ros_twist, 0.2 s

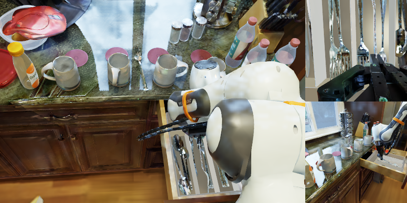R 447 -28 132, -24 -15 -96, -15 98 -12, 4. Camera -27 197 1091, 54 -4 -84, 7 -99 9

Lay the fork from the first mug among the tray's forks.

twist: {linear: {x: 0.010, y: 0.000, z: -0.029}, angular: {x: 0.02, y: 0.01, z: -0.01}}
gripper: {position: 0.000}
